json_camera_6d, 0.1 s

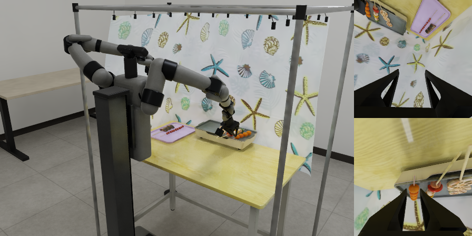R 339 97 1923, 37 74 56, -59 -28 76, 29. L -95 -252 1837, 38 39 84, -92 11 37, 60. Camera 858, 0 -94 -34
{"right": {"position": [0.339, 0.097, 1.923], "rotation": [-0.720, 0.607, -0.335, -0.588, -0.278, 0.760], "gripper": 0.029}, "left": {"position": [-0.095, -0.252, 1.837], "rotation": [-0.053, 0.915, -0.399, -0.924, 0.107, 0.367], "gripper": 0.060}}

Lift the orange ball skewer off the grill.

{"right": {"position": [0.338, 0.103, 1.925], "rotation": [-0.720, 0.607, -0.336, -0.588, -0.278, 0.759], "gripper": 0.030}, "left": {"position": [-0.095, -0.252, 1.837], "rotation": [-0.052, 0.916, -0.398, -0.924, 0.107, 0.367], "gripper": 0.060}}
